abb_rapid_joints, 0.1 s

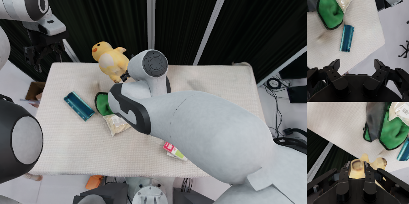R joints 36 20 -1 -120 18 173 107, 588 138 207, 43 34 -84, -70 71 -7, 31. L joints 9 22 5 -90 13 91 81, 542 448 279, -41 15 -90, -82 37 43, 85. Camera 193 16 851, 37 2 -93, 8 -100 1
T_ROB_R: MoveAbsJ [35.8,20.2,-1.1,-120.1,18.2,173.1,107.3], vmax, fine, tool0;
T_ROB_R: g_MoveTo 31.2;
T_ROB_L: MoveAbsJ [9.5,22.4,5.1,-90.0,12.6,90.8,81.0], vmax, fine, tool0;
T_ROB_L: g_MoveTo 85.0;

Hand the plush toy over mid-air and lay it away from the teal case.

T_ROB_R: MoveAbsJ [33.7,14.4,-6.0,-126.3,17.6,170.0,109.2], vmax, fine, tool0;
T_ROB_R: g_MoveTo 0.0;
T_ROB_L: MoveAbsJ [9.4,22.7,5.2,-89.6,13.3,91.2,81.0], vmax, fine, tool0;
